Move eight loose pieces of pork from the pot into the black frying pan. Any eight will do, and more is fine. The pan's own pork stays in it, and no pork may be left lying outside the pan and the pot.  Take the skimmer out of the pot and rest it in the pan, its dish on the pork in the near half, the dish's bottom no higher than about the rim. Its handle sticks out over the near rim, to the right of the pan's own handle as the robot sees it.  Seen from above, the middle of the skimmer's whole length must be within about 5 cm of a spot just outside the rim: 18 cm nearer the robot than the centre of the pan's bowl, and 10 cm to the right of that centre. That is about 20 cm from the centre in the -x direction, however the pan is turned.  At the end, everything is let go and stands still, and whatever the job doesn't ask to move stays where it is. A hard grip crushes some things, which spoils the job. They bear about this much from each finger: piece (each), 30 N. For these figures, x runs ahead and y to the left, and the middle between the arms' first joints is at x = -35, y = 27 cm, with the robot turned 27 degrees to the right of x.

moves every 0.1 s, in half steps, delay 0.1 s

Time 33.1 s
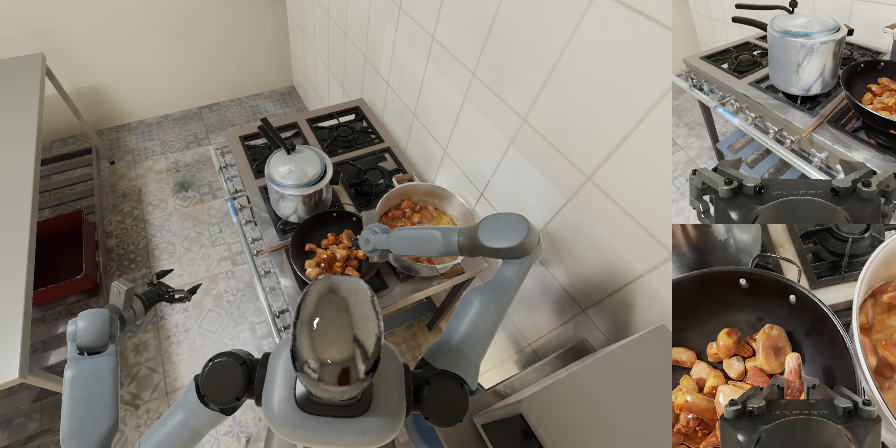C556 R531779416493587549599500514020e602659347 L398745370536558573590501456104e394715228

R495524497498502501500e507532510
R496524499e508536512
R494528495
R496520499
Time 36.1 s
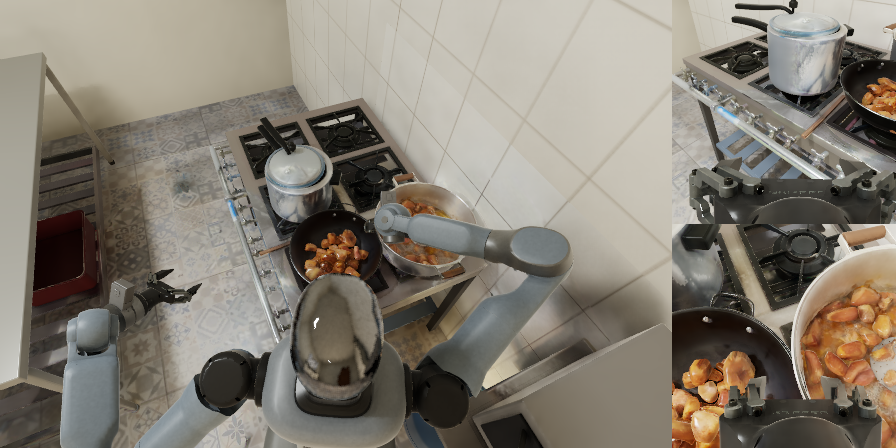C556 R548758422500587549600500500060e615658336 L398745370536558573590501456104e394715228

R557514525500508500500
R554516520498508501500e523526491
R549526517498508501500e520530496
R550534523500510500500
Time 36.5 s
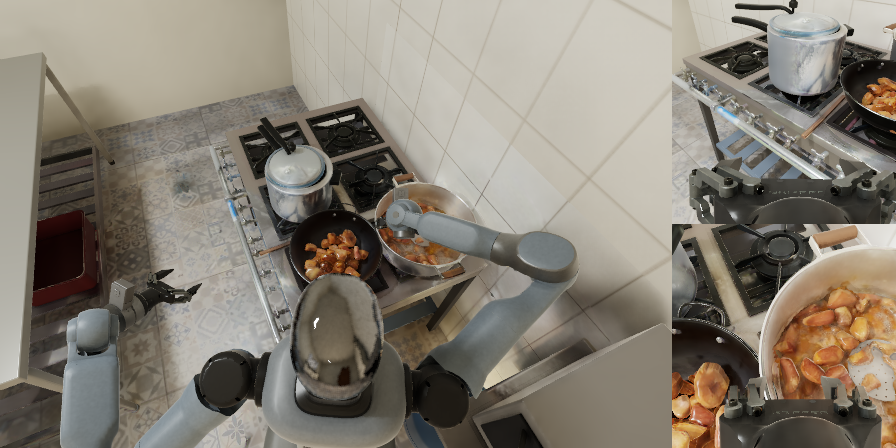C556 R557761426502587548600500496060e618661334 L398745370536558573590501456104e394715228

R542530517500508500500
R540534516500506500500
R538538516501506502500
R541540513500508500500
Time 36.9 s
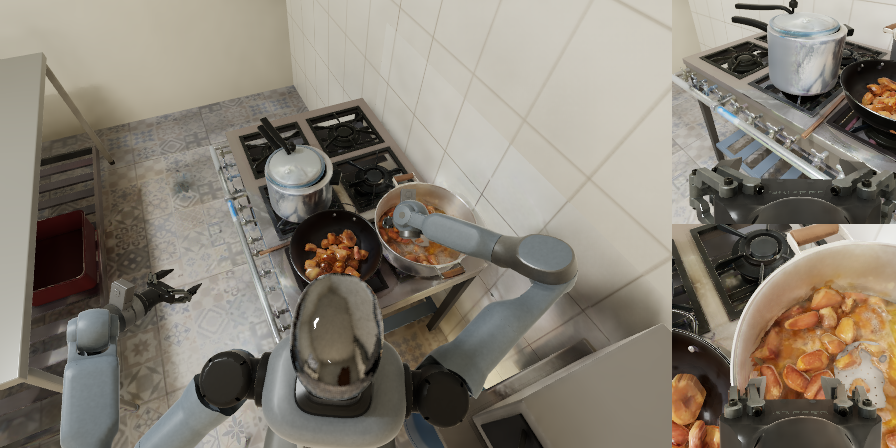C556 R565767429504587549600500491060e620665335 L398745370536558573590501456104e394715228

R523522508
R514520506e507522502
R512524507e507524502
R514526504
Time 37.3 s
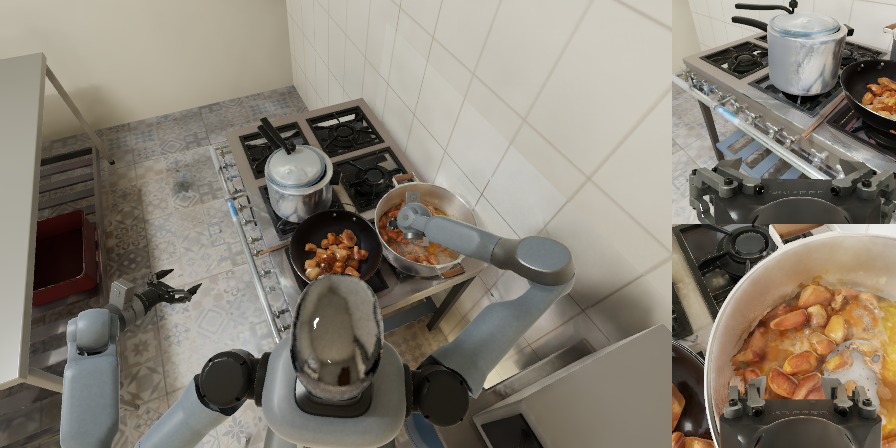C556 R569772431506587549599499489060e621669335 L398745370536558573590501456104e394715228

R510518505
R510514505500502500500
R509514504
R507514504
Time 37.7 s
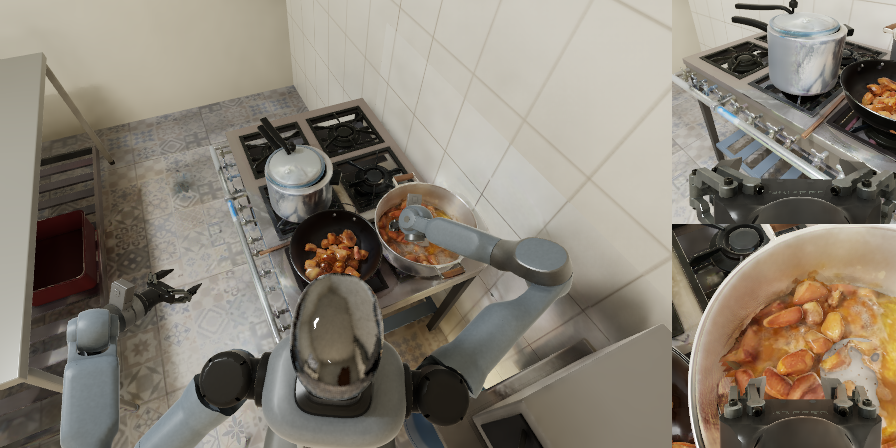C556 R571776432506587549599500488060e622671336 L398745370536558573590501456104e394715228

R507516504
R507514504
R505508503
R502504501
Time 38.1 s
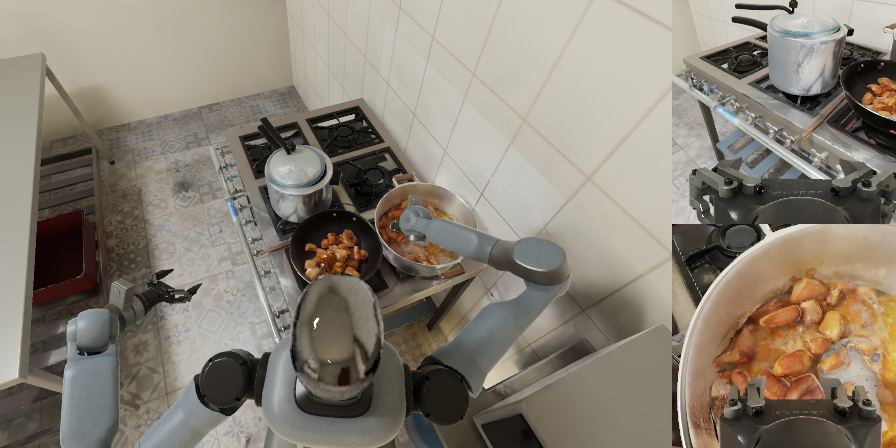C556 R572778433506587548599500488060e621672337 L398745370536558573590501456104e394715228

hold
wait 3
R503508512
R505516526
R506530529
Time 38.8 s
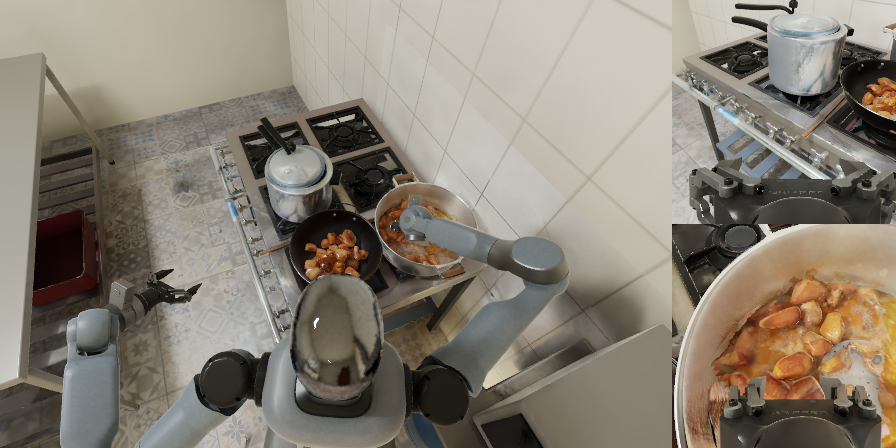C556 R572779435506587549599500488060e621673338 L398745370536558573590501456104e394715228

R508534527
R506530521
R505522517
R503520512
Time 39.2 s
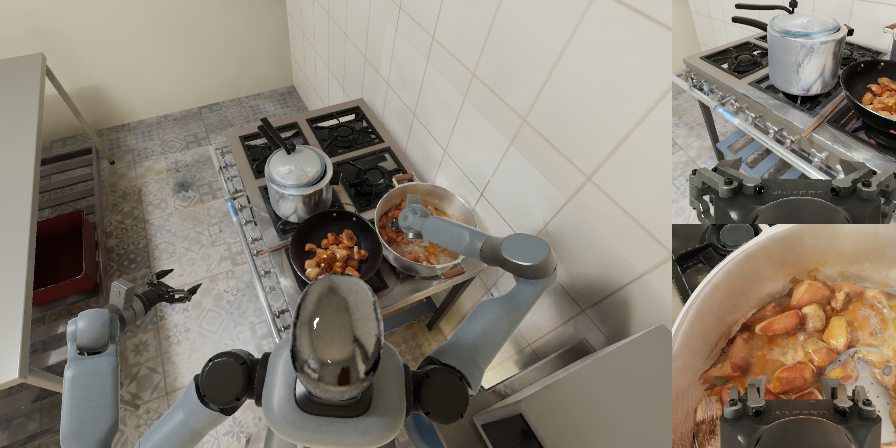C556 R573785440506587548599500488060e618676341 L398745370536558573590501456104e394715228

R505518509
R504514507
R502512508
R500512506
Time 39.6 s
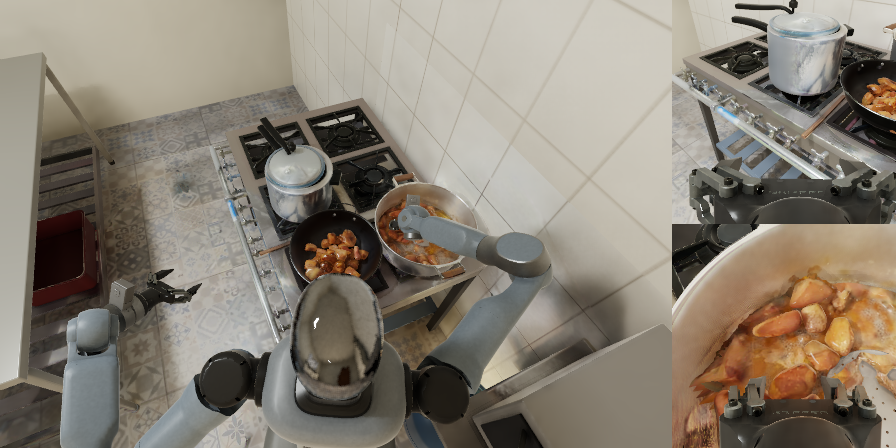C556 R574788442506587548599500488060e617678343 L398745370536558573590501456104e394715228

R502514506
R502510506
R503506503500502500494
R501502502500502500494
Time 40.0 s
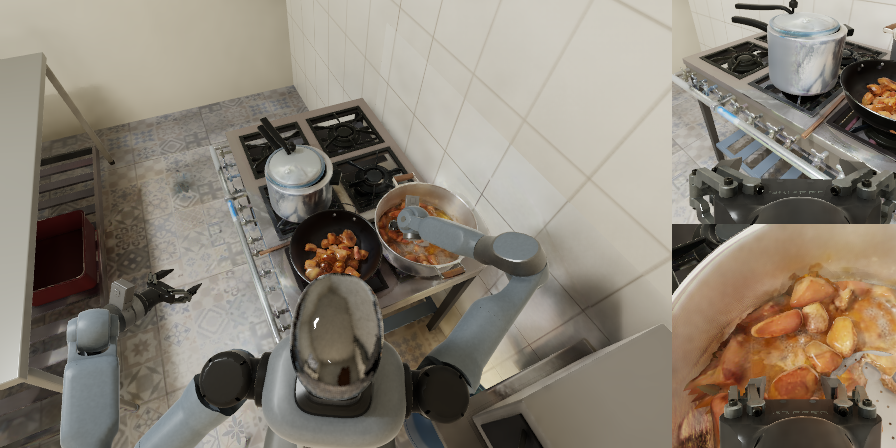C556 R574791443506587549599500488060e616679344 L398745370536558573590501456104e394715228

R500500500498500501488
R499500498498500501488
R500498500500502500488
R498498501500502500488
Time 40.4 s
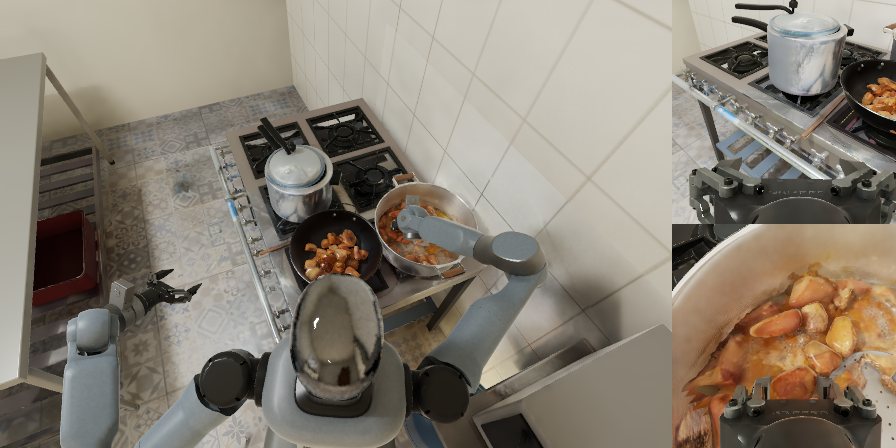C556 R574791443507587548599499487048e615679345 L398745370536558573590501456104e394715228

R496500499501500502488
R498498501501500502488
R502500499500500500488
R500500500500500500494
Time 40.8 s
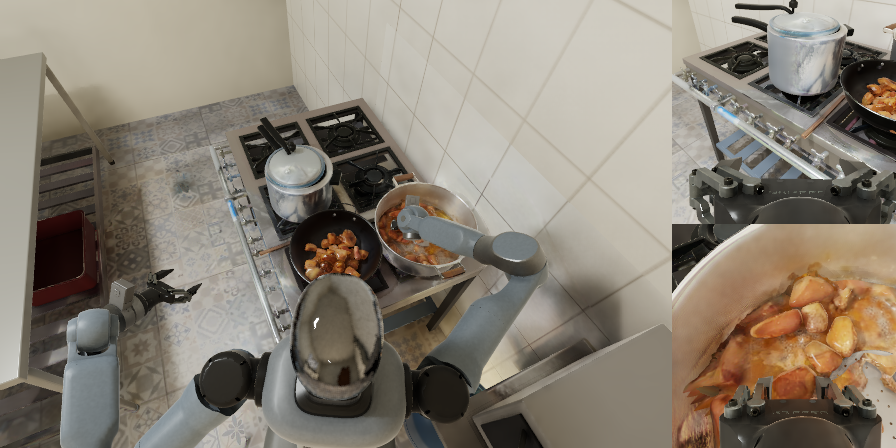C556 R574791443506587548599500487045e616679344 L398745370536558573590501456104e394715228

R500500500500500500494
R500500500500500500494
R500500500500500500504
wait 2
R494486495
R487472491
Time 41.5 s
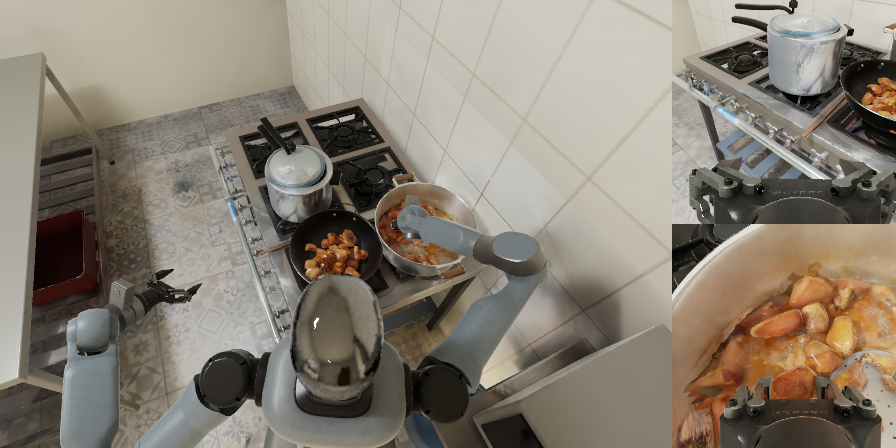C556 R574790443507588548599499487045e616678344 L398745370536558573590501456104e394715228

R474452491
R469442488500496500500
R457422487502490501500
R449408488502484501500
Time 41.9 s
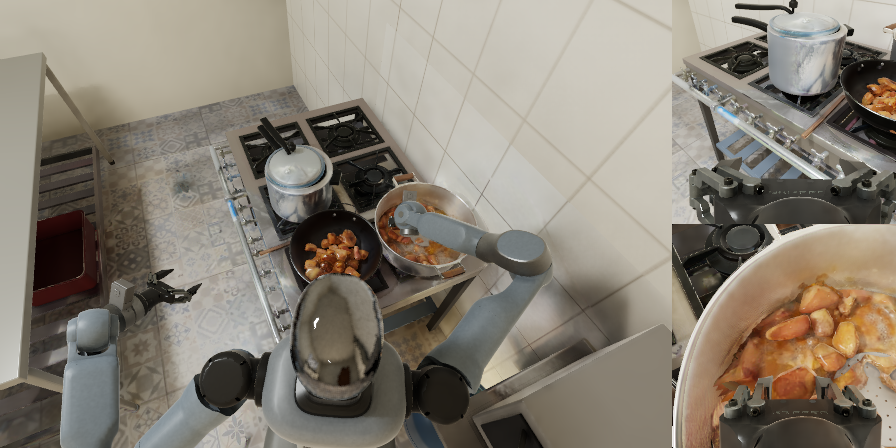C556 R569781441506587548599499489045e616674343 L398745370536558573590501456104e394715228

R438404489504480501500
R435406490505478503500
R433434486503478503500e487452489
R435456490504480501500e479458500
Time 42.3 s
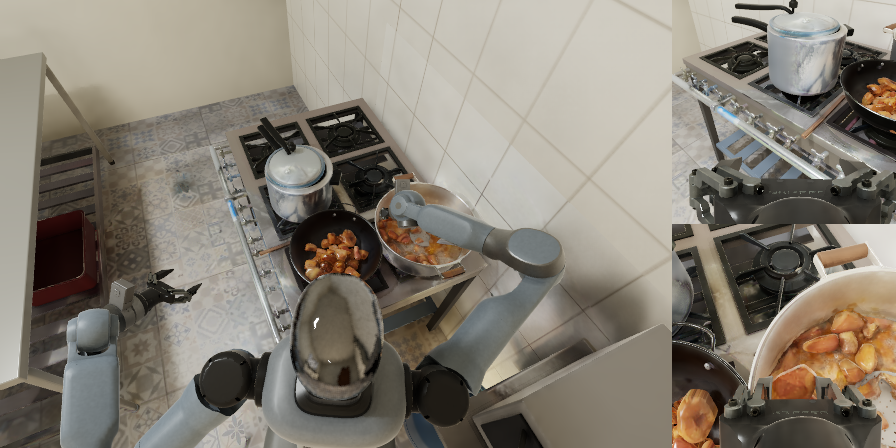C556 R555761438496586551600501505045e616665339 L398745370536558573590501456104e394715228

R451478487502486499500
R447498488502484499500
R435510490502482501500
R444512487501486502500
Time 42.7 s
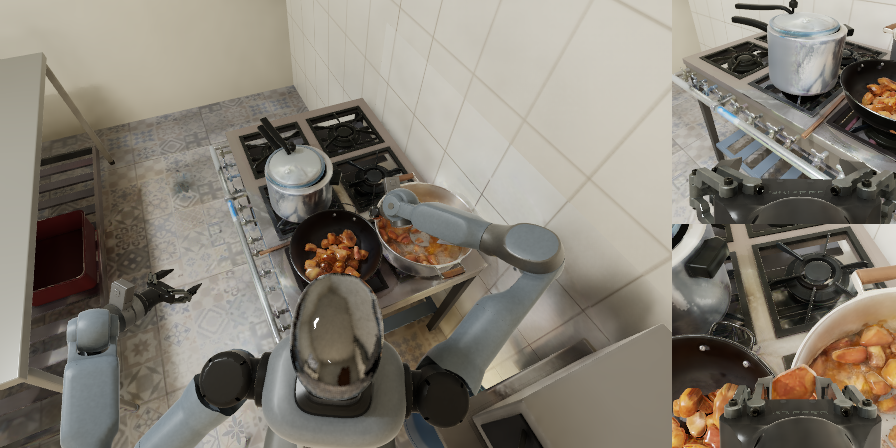C556 R545759437491585552599501515045e613661340 L398745370536558573590501456104e394715228

R451518487502486499500e473484514
R441522490504482501500e466484518
R452520487502484499500
R457522489500486500500
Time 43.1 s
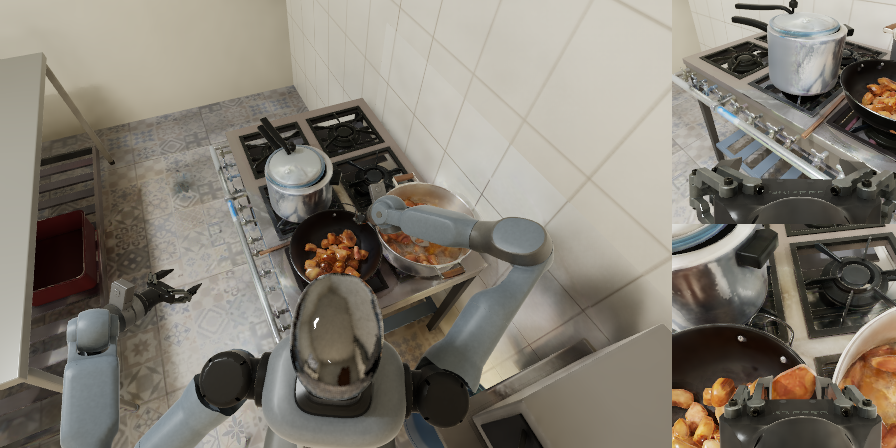C556 R533762434485584552596501526045e608660344 L398745370536558573590501456104e394715228

R443530489502482499500
R454526490502486499500
R453524489501486502500
R443528489502484501500e467500522
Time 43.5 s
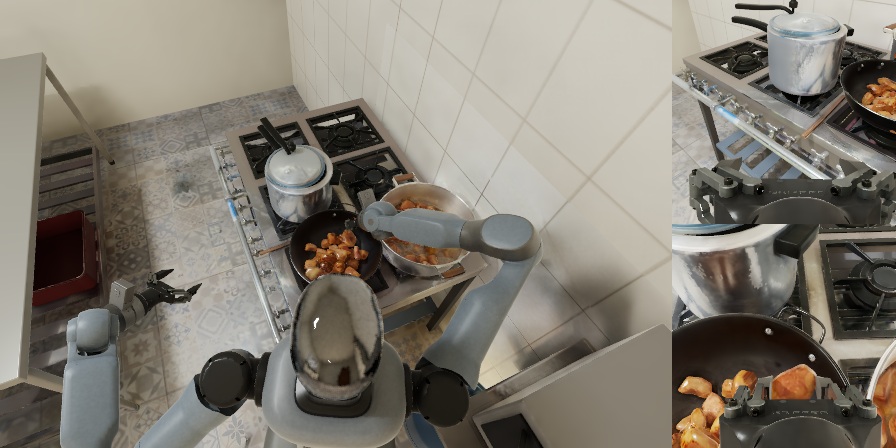C556 R524767433479583551593500537045e604661347 L398745370536558573590501456104e394715228

R454526490501488502500e468496520
R458526491502488499500
R450530493504486499500
R454530486500486500500
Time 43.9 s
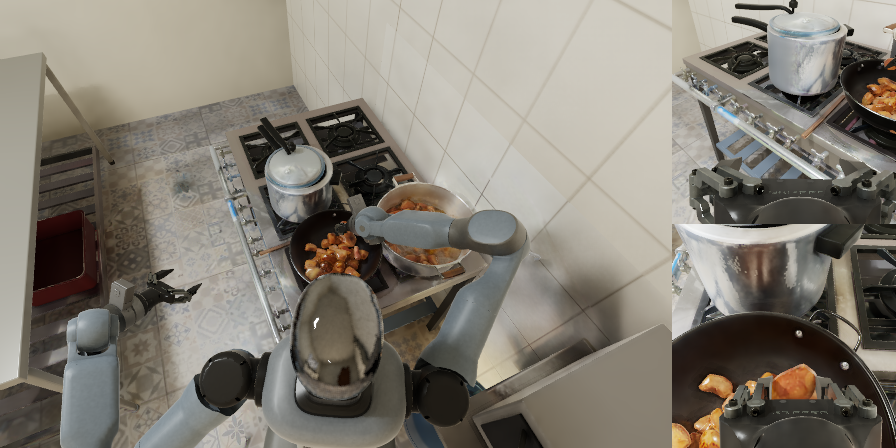C556 R513772431474582551589500546045e598662351 L398745370536558573590501456104e394715228

R456528492500488500500
R449530496502488501500
R454528490501490502500
R460528493500492500500
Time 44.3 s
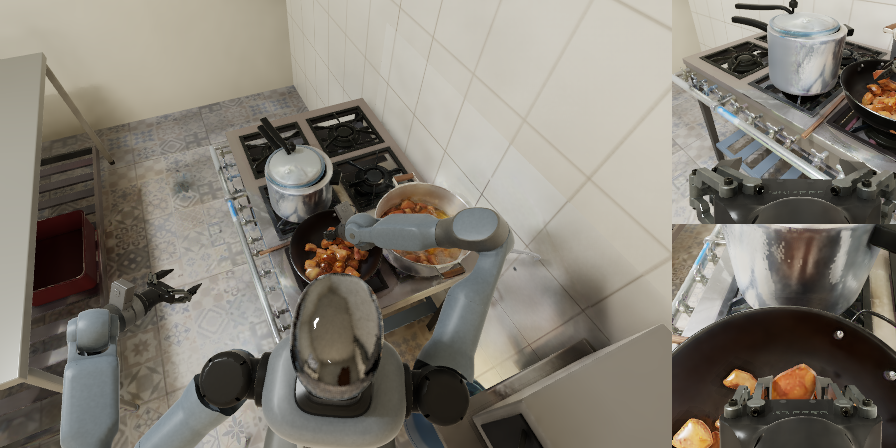C556 R502779428468582548584500555045e591666356 L398745370536558573590501456104e394715228

R455526496502490501500
R454528490501490502500
R478518496
R484514501
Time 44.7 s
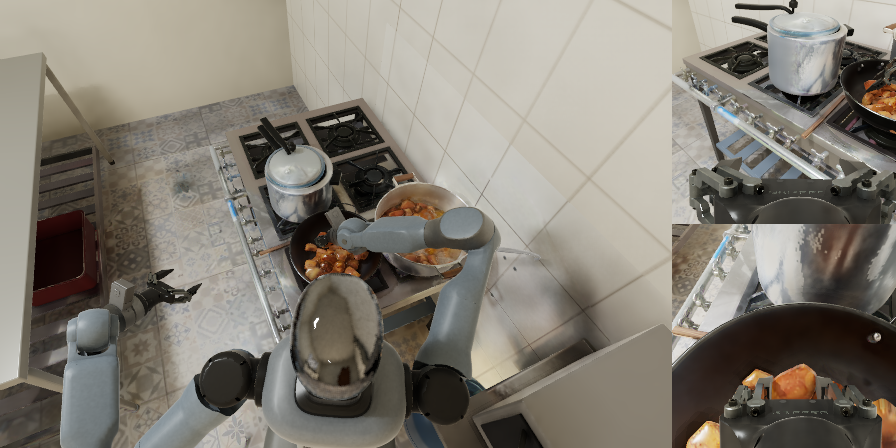C556 R495783427465581547581500559045e587669359 L398745370536558573590501456104e394715228

R482516501502498499500
R478518496e496532509
R485516498e504534507
R489514499
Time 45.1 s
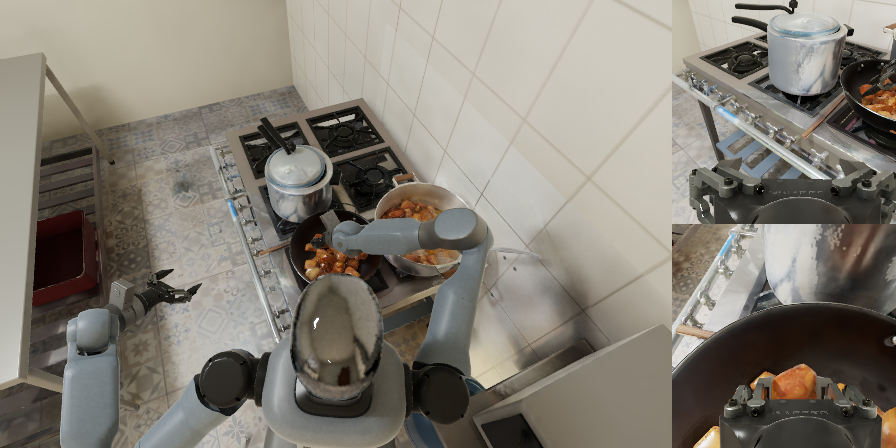C556 R491786427465581547580500560045e585673361 L398745370536558573590501456104e394715228

R492510500
R489508499500498500500
R489510499e503524503
R490510501e507528504
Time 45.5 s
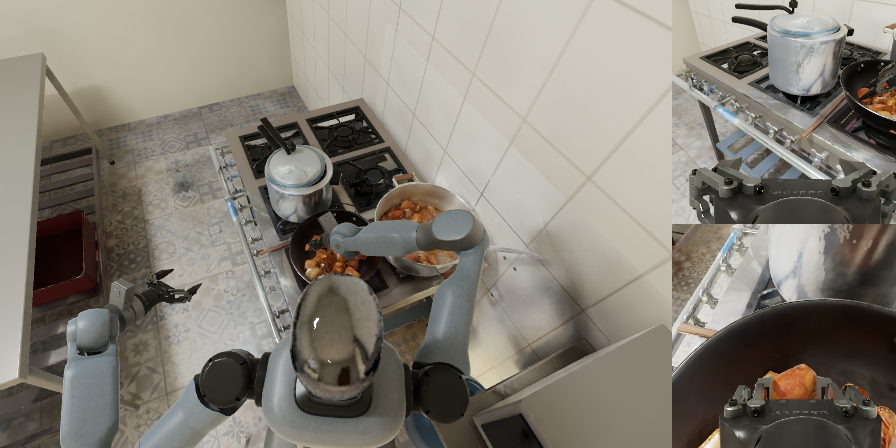C556 R489788427465581547580500561045e585676362 L398745370536558573590501456104e394715228

R496508499501500502514
R501500502500500500513
R502500501500500500510
hold
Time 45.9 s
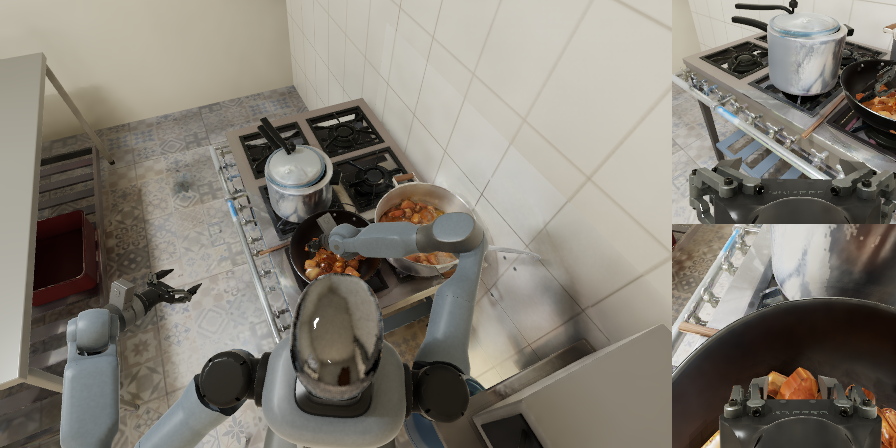C556 R488789427465581547579500561056e585679362 L398745370536558573590501456104e394715228

hold
hold
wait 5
R520468498500498500500
R541436497499496498500
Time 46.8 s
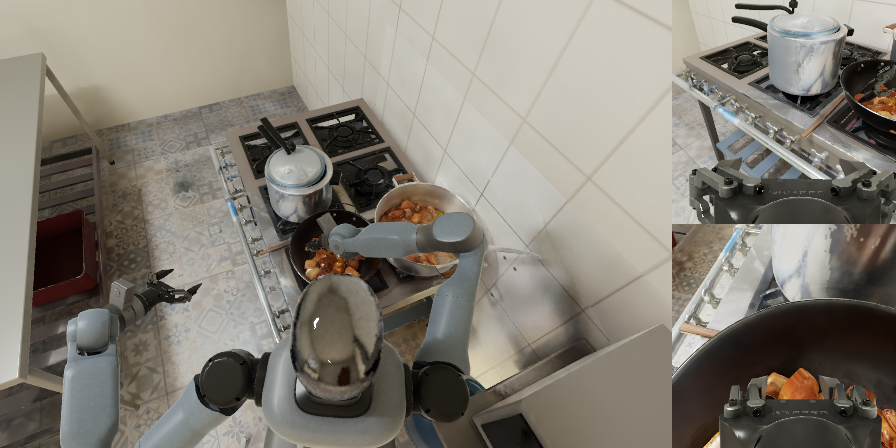C556 R489788426464581547579500561057e587678361 L398745370536558573590501456104e394715228

R566418504500486494500
R575420501497474490500
R588428510496470487500
R585432513498468486500e512410455
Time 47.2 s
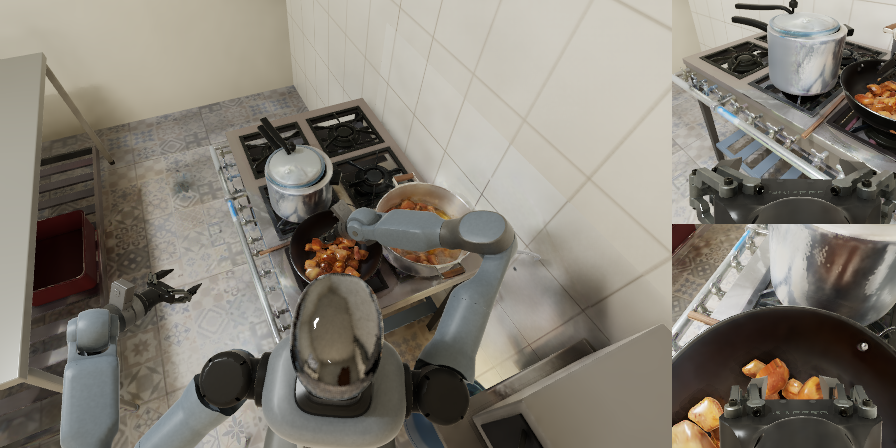C556 R504772426462584538567497575057e596664353 L398745370536558573590501456104e394715228

R582436516498468486500e492408459
R582440518499468484500
R578446519500470485500
R573448516498468486500e475444478
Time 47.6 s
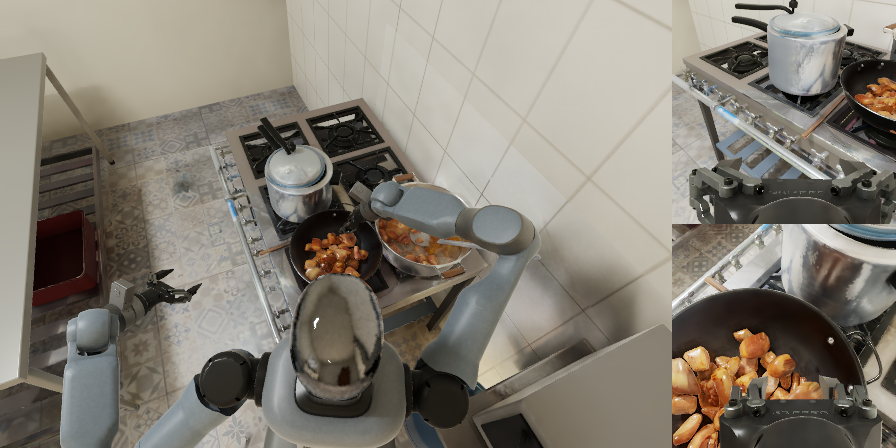C556 R518762427462588527547493588057e597651346 L398745370536558573590501456104e394715228

R571456517498470486500e465450485
R574466518500470485500
R552482514500482492500
R550498515500482492500
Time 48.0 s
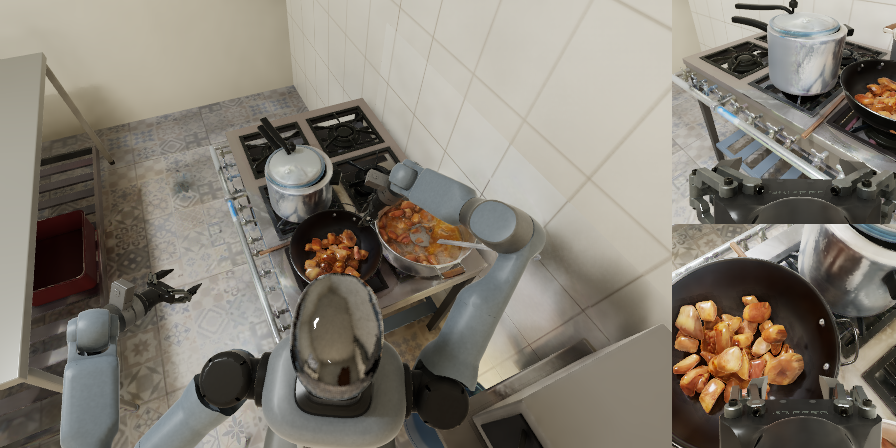C556 R532754429465592517526492596057e594645343 L398745370536558573590501456104e394715228

R559510508497472488500
R551512510497482490500
R549514511500482492500
R559520508499472490500
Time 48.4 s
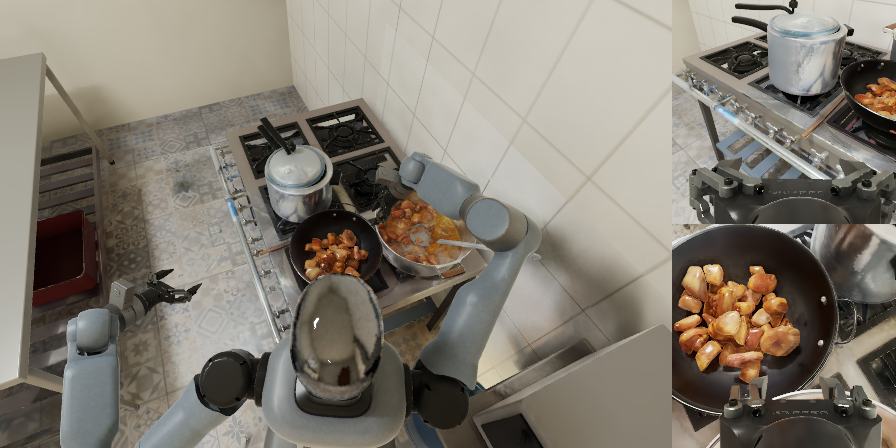C556 R542756430469595510509492599057e592646345 L398745370536558573590501456104e394715228

R553518510497482490500
R551520510497482490500
R557524509499474490500
R553522510500482492500
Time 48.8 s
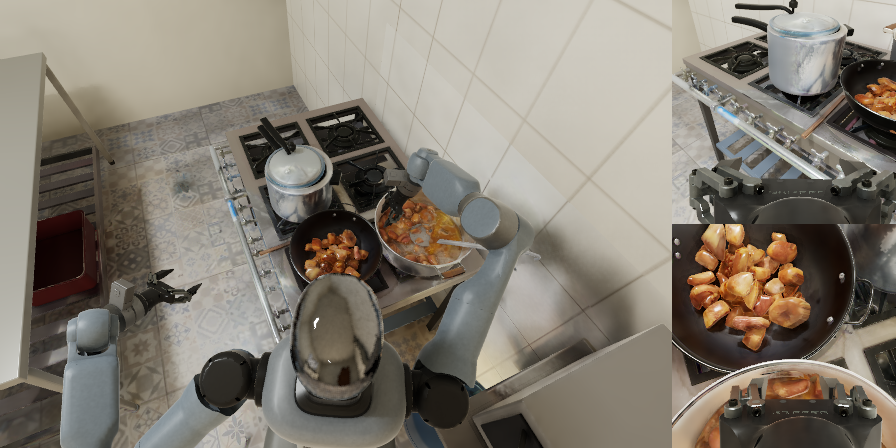C556 R553760431475597503490494599057e591650348 L398745370536558573590501456104e394715228

R550522508498484492500
R559526510497478490500
R550524508498484492500
R546524510498486494500
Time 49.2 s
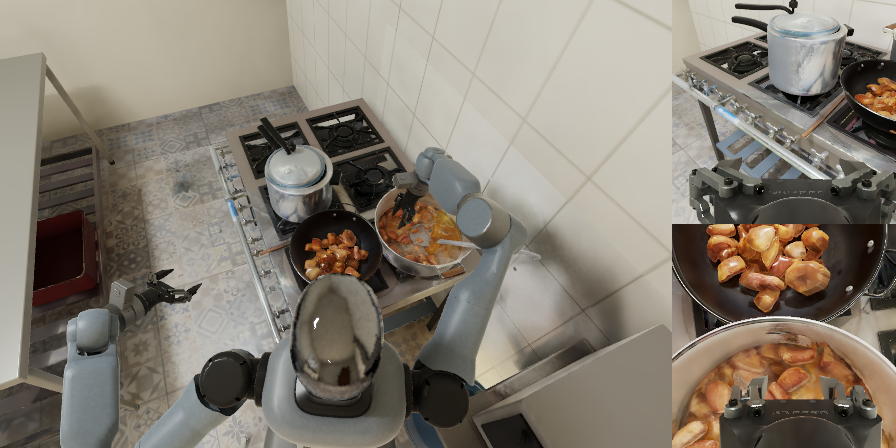C556 R565765432480598498476497597057e591655351 L398745370536558573590501456104e394715228

R548526509500484494500
R548528507500488494500
R526514505499494498500
R520514505499496498500
